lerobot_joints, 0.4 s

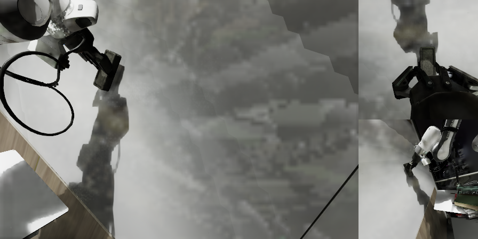R joints -43 -27 47 -160 -13 204 30, 557 59 426, 89 -5 -45, 5 100 -1, 50. Camera 100 -428 509, 92 36 -19, 40 -80 44
{"j1.pos": -42.9, "j2.pos": -27.2, "j3.pos": 46.6, "j4.pos": -159.7, "j5.pos": -12.8, "j6.pos": 204.4, "j7.pos": 29.7, "grip.pos": 56}

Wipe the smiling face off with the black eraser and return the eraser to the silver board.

{"j1.pos": -42.3, "j2.pos": -27.0, "j3.pos": 46.2, "j4.pos": -159.6, "j5.pos": -12.8, "j6.pos": 204.3, "j7.pos": 29.7, "grip.pos": 9}
